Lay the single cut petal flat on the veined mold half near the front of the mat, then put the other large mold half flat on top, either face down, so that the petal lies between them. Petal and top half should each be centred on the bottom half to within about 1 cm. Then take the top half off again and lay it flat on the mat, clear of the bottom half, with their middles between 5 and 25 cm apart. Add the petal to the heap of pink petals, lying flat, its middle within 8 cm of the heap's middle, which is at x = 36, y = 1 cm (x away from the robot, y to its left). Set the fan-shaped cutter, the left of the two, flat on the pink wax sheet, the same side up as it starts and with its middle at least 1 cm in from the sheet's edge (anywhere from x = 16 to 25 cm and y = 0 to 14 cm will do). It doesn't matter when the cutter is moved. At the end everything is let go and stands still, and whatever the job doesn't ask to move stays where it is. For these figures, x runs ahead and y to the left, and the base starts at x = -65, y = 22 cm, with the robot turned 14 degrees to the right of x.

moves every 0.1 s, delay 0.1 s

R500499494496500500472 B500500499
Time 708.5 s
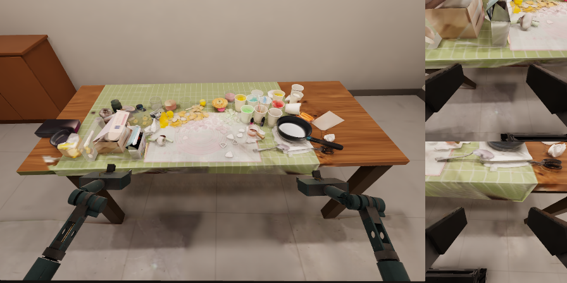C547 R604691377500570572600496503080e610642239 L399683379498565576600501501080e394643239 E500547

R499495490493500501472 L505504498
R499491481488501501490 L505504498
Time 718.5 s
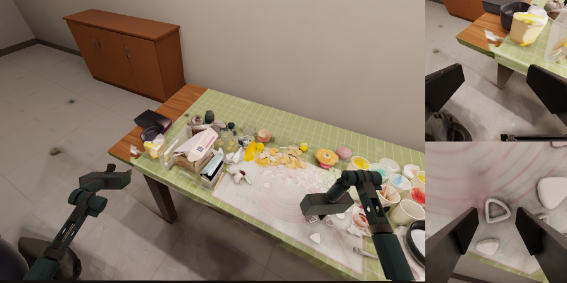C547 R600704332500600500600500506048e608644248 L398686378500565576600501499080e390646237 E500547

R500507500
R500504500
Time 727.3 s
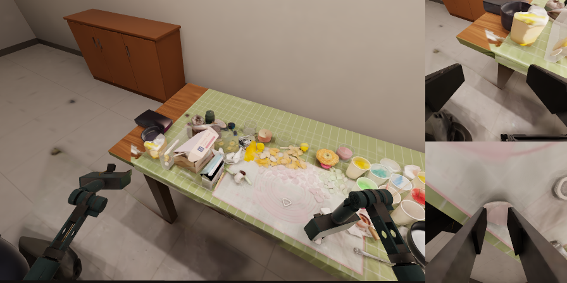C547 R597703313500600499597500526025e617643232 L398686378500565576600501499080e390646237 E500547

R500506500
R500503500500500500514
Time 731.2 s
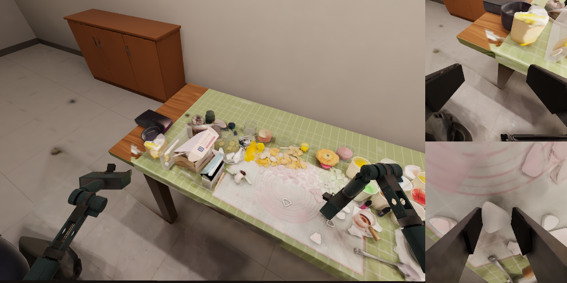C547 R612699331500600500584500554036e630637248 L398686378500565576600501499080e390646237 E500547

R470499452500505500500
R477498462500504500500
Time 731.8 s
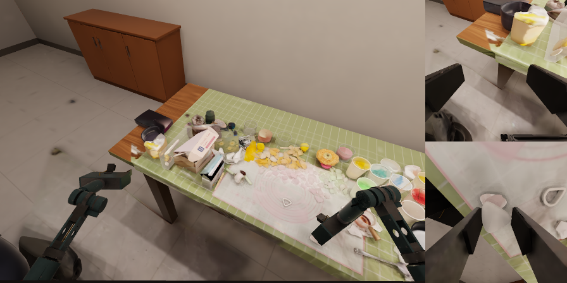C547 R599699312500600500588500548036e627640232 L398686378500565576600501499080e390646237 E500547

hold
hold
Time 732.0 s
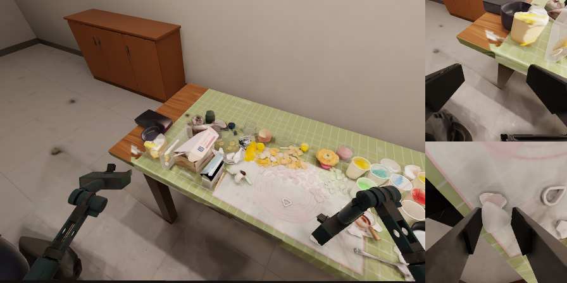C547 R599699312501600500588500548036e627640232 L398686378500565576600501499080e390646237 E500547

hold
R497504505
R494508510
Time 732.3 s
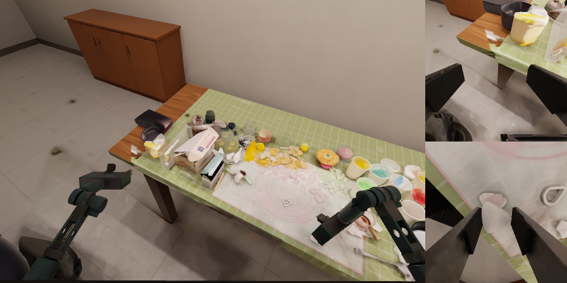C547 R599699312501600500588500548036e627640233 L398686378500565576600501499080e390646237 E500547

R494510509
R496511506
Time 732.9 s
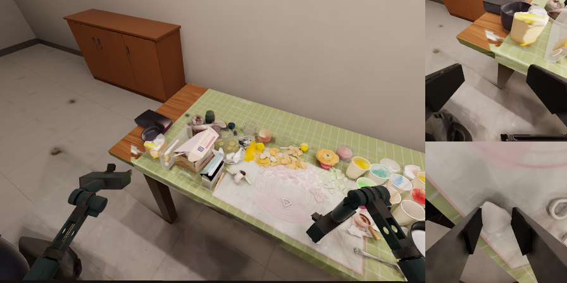C547 R598704315501600500588500548036e625641235 L398686378500565576600501499080e390646237 E500547

Re505498501
hold
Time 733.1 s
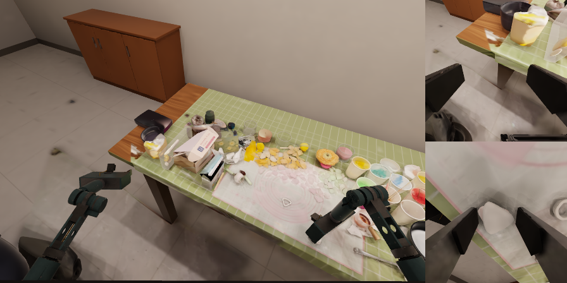C547 R597705315500600499588500548049e625640235 L398686378500565576600501499080e390646237 E500547

hold
hold
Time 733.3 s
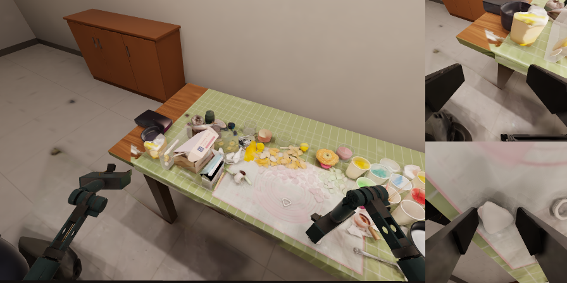C547 R597705315501600499588500548048e625640236 L398686378500565576600501499080e390646237 E500547

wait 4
R500500500500500500482
R500500500500500500482
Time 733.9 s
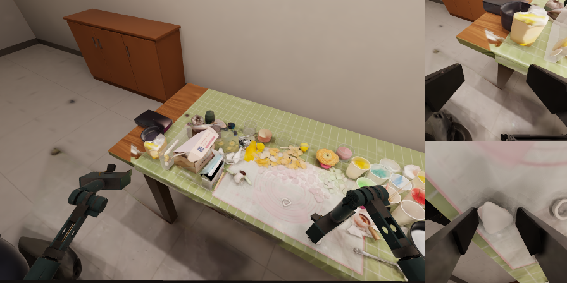C547 R597705315501600499588500548048e625640236 L398686378500565576600501499080e390646237 E500547

R500500500500500500492
R500500500500500500494
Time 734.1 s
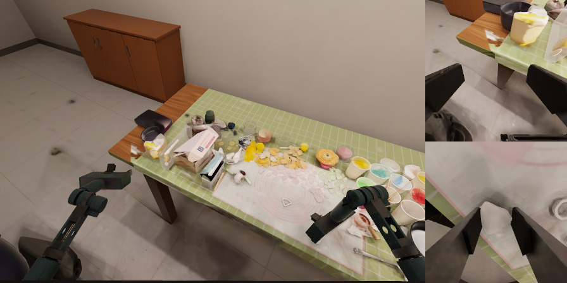C547 R597705315501600499588500548036e625640236 L398686378500565576600501499080e390646237 E500547

R500500500500500500494
R500500501501500500494
R500494500500500500504
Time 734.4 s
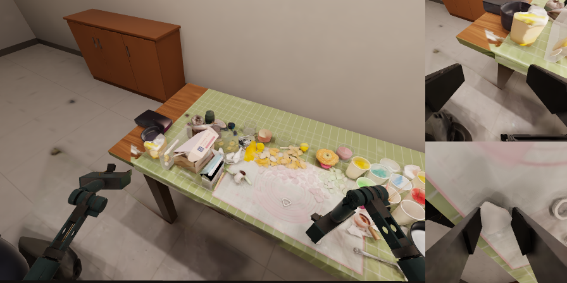C547 R597704315501600499588500548036e625640236 L398686378500565576600501499080e390646237 E500547

R500489499
R506488500
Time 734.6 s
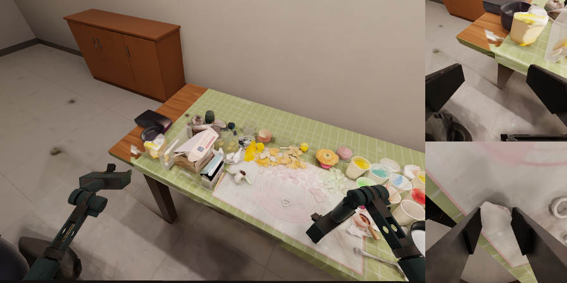C547 R597703315500600498588500548036e626640236 L398686378500565576600501499080e390646237 E500547

R513489499501502500500
R525495497501505500500
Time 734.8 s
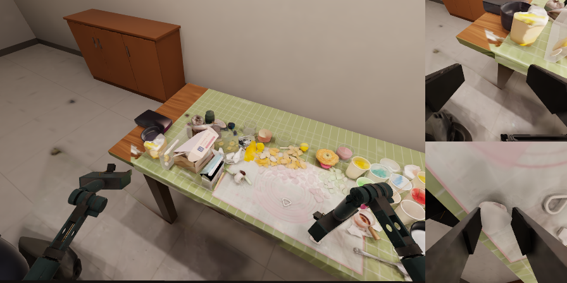C547 R599700315500600499588500547036e627640236 L398686378500565576600501499080e390646237 E500547

R532501495500506500500
R536507494500506499500e520492488
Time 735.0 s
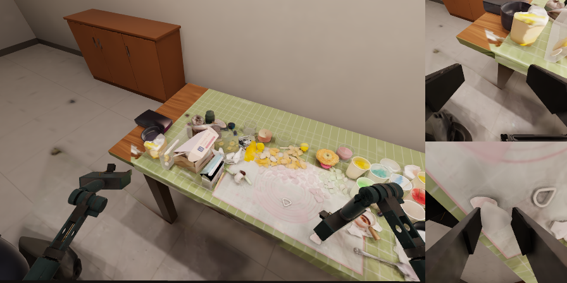C547 R604699315500600500590500544036e630639234 L398686378500565576600501499080e390646237 E500547

R535510494500506499500e519491488
R525514495500504499500
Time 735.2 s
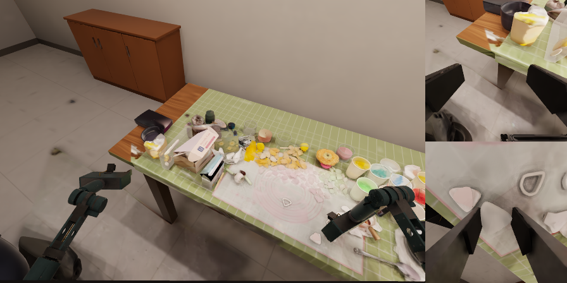C547 R612701313500600500592500540036e633637232 L398686378500565576600501499080e390646237 E500547

R513517497
R505513498
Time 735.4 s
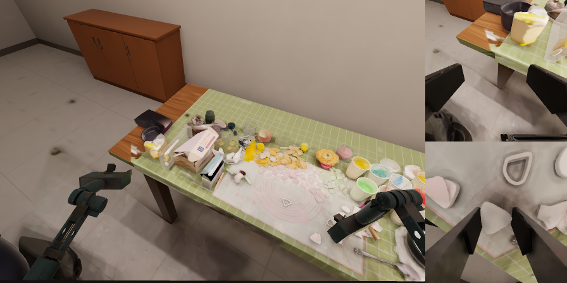C547 R616703313501600500593499537036e635636230 L398686378500565576600501499080e390646237 E500547

R501508499
R500504500
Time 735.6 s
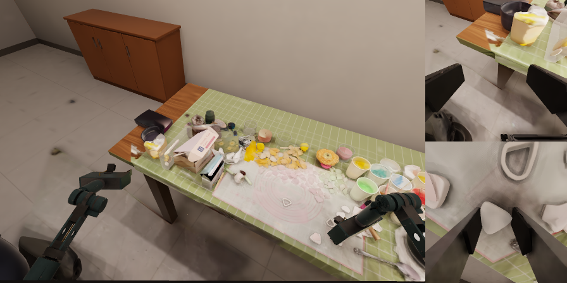C547 R617706313501600500593499537036e635636229 L398686378500565576600501499080e390646237 E500547

hold
hold
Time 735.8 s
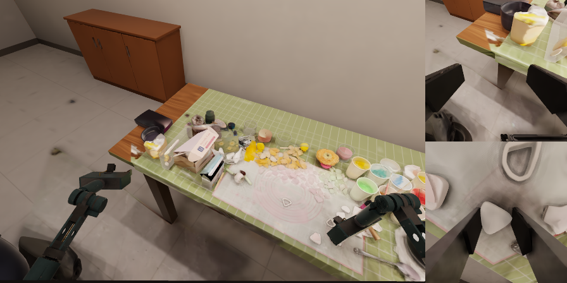C547 R617706313501600500593499537036e635636229 L398686378500565576600501499080e390646237 E500547

hold
R500499500500500500514
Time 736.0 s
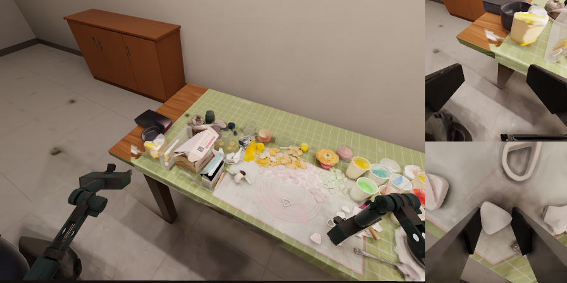C547 R617706313501600500593499537036e635636229 L398686378500565576600501499080e390646237 E500547

R499499500500500500510
hold
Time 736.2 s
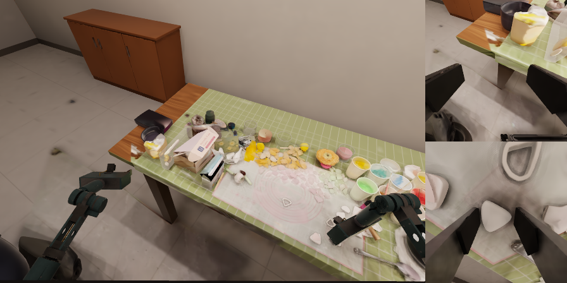C547 R617706312501600500593499537046e635636229 L398686378500565576600501499080e390646237 E500547

R500499500
R501493500
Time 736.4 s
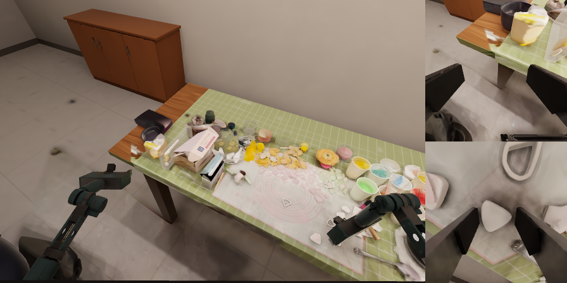C547 R617706312501600500593499537046e635636229 L398686378500565576600501499080e390646237 E500547

R500488500
R493485501500501500500
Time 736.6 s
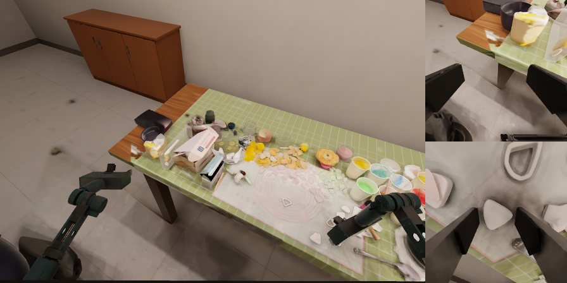C547 R617705312501600499593499537046e635636229 L398686378500565576600501499080e390646237 E500547

R487484502500502500500
R478490503500504501489
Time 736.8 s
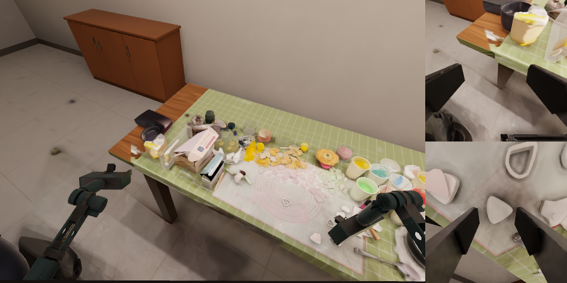C547 R616703311501600499593499537046e635636229 L398686378500565576600501499080e390646237 E500547

R471497503500505501489e488505508
R467500502500504500495e486506508
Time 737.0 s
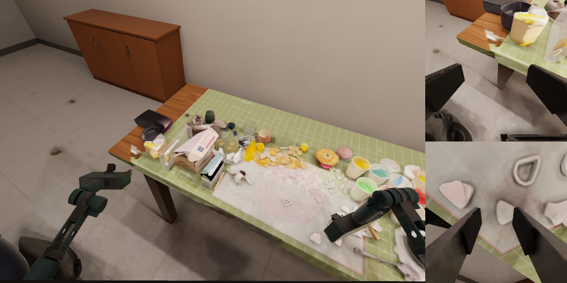C547 R612700312501600499594500534040e633637231 L398686378500565576600501499080e390646237 E500547

R467500502500504500500
R473504502501504501500
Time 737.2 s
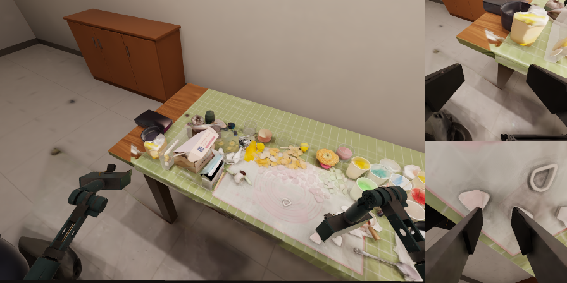C547 R604701313501600499595500530036e630639233 L398686378500565576600501499080e390646237 E500547

R481508502
R490505500
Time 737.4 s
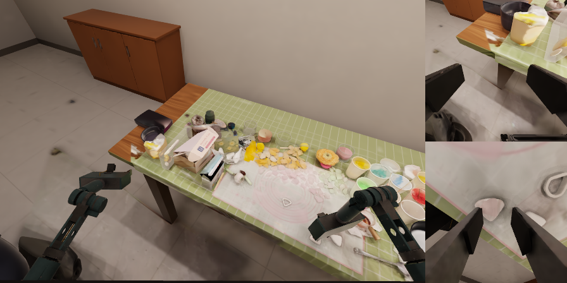C547 R600701313500600499596500528036e627640233 L398686378500565576600501499080e390646237 E500547

R497501500
hold
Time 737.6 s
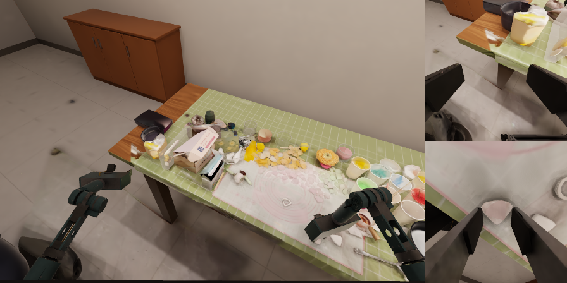C547 R597703313500600499596500528036e625641233 L398686378500565576600501499080e390646237 E500547

hold
R499501500
R499503501500499500500
R499503501
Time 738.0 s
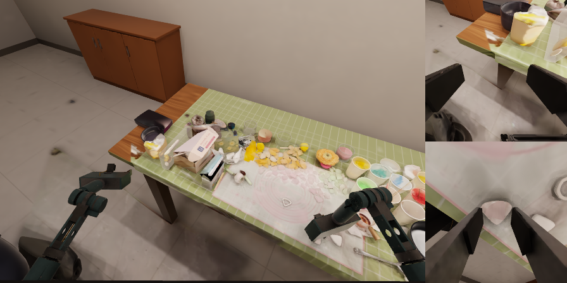C547 R597703313500600499596500528036e625641233 L398686378500565576600501499080e390646237 E500547

R499503501500498500500
R500502501
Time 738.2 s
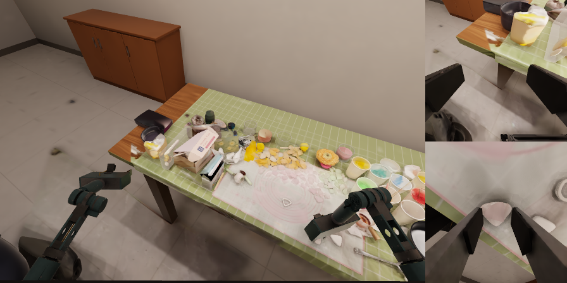C547 R597704314500600499596500528036e625641234 L398686378500565576600501499080e390646237 E500547

R500502500
R500503500
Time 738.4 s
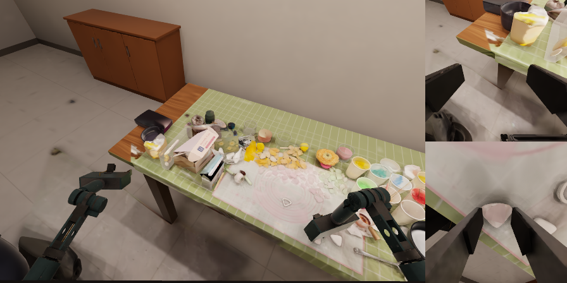C547 R597704314500600500596500529036e625641234 L398686378500565576600501499080e390646237 E500547

R500503500e505498503
R500503500e506498503
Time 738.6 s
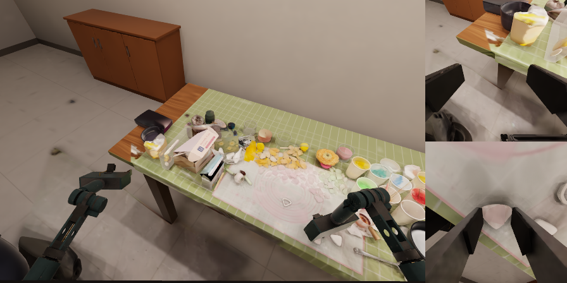C547 R597705314500600500596500529036e625640234 L398686378500565576600501499080e390646237 E500547

R501503500
hold
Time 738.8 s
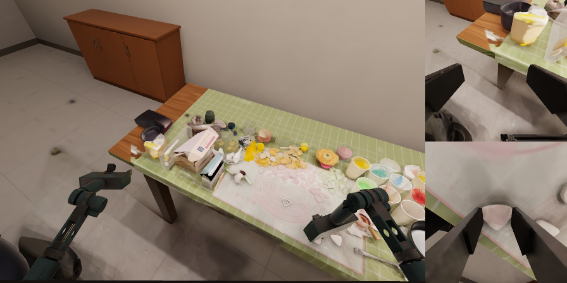C547 R597705314500600500596500530036e626640234 L398686378500565576600501499080e390646237 E500547

R500500500
hold
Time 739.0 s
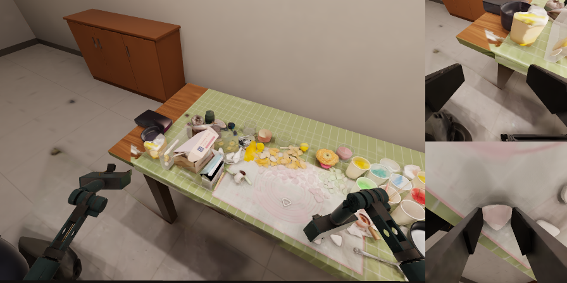C547 R597705314500600500596500530036e627640234 L398686378500565576600501499080e390646237 E500547

R500499499
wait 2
R500500500500500500486
R500500500500501500486
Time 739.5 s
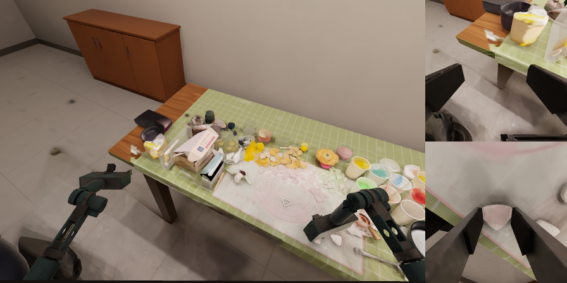C547 R597705314500600500596500530032e627640234 L398686378500565576600501499080e390646237 E500547

R500500500499501500495
hold
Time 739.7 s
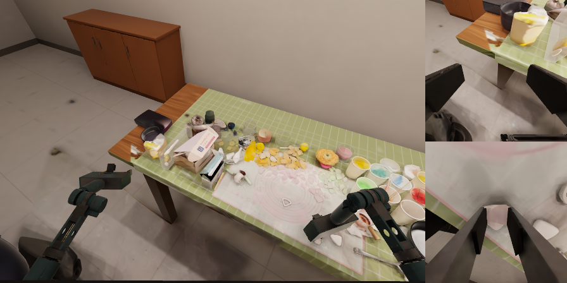C547 R597705314500600500596500529025e627640234 L398686378500565576600501499080e390646237 E500547

hold
hold
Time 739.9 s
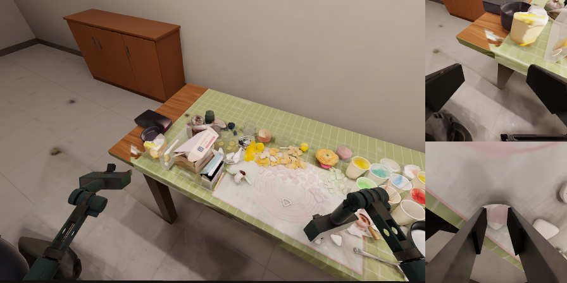C547 R597705314500600499596500529025e627640234 L398686378500565576600501499080e390646237 E500547

hold
R500494500
R500488500
R500487513
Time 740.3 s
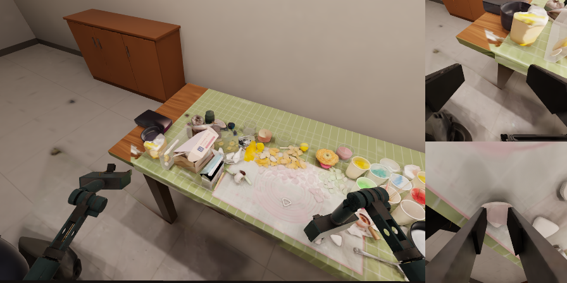C547 R597705313500600498596500529025e627640234 L398686378500565576600501499080e390646237 E500547

R500489525
R498493543
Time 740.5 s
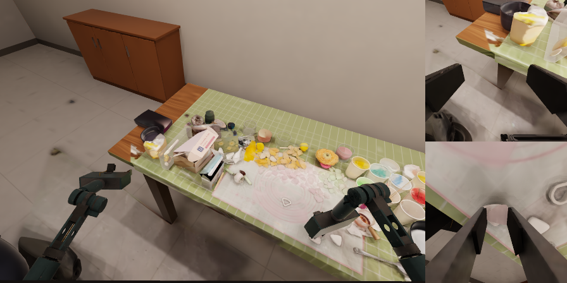C547 R597701317500600498596500529025e626640239 L398686378500565576600501499080e390646237 E500547

R497498557
R496498565
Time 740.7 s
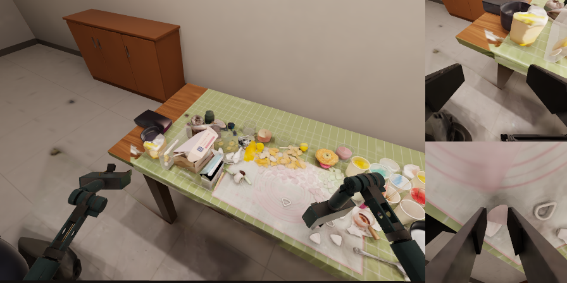C547 R597700326500600498596500529025e624640247 L398686378500565576600501499080e390646237 E500547

R496498567
R495498568
